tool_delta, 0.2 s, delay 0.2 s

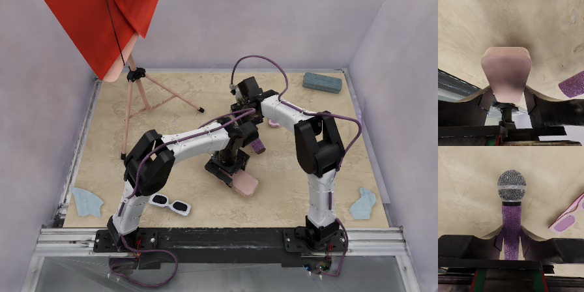R 106 893 588, -19 90 40, 90 0 43, 39. L 58 885 373, -1 100 -2, 59 2 81, 69. Camera 944, 0 87 49, 100 0 0

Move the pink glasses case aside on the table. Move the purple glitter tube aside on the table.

R518500481500505500461 L500501500499500500459
